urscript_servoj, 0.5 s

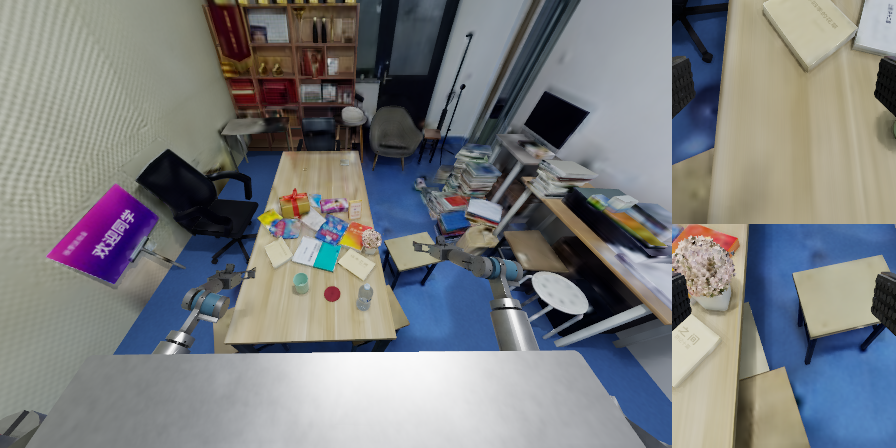R joints 111 -76 -86 -79 19 52 -9, 631 -394 386, 75 1 -66, 1 -100 -1, 92. L joints -81 -92 101 -96 15 44 -16, 563 401 293, 71 1 -71, 0 -100 -2, 92. Torso joints 359. Base. Camera 51 0 1121, 69 -1 -72, -1 -100 0
servoj([1.9309, -1.3350, -1.4964, -1.3778, 0.3258, 0.9132, -0.1564]) # right
rq_move(3) # right
servoj([-1.4082, -1.5984, 1.7688, -1.6821, 0.2704, 0.7674, -0.2805]) # left
rq_move(4) # left
set_torso([0.359])
set_base([0.000, 0.000, 0.0000])

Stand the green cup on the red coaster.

servoj([-1.5544, -1.7202, 1.5926, -1.3169, 0.1685, 0.5415, 0.0589]) # left
set_base([0.000, 0.000, -0.0001])
